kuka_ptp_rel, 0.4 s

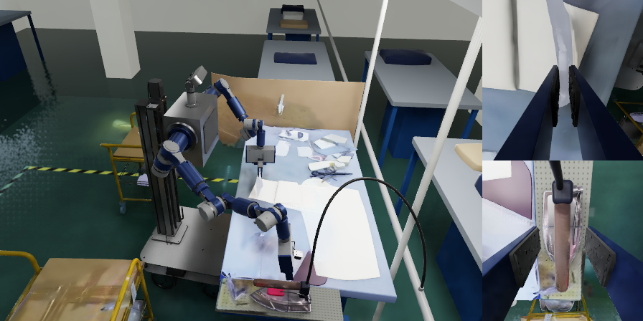R joints -27 58 110 -45 2 105 -43, 631 -620 177, 17 2 -98, 12 -99 0, 47. L joints -131 -108 157 -94 -37 122 -7, 397 53 105, 0 1 -100, -98 -20 -1, 8. Torso joints 507. Base. Head 6 52. Camera 652 -1523 1284, -18 80 -56, 97 22 0

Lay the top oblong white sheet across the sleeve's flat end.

R: GRIP(46.4)
L: PTP_REL {A1 1.65, A2 -0.25, A3 -1.64, A4 3.11, A5 3.22, A6 -1.83, A7 4.30}
L: GRIP(0.0)
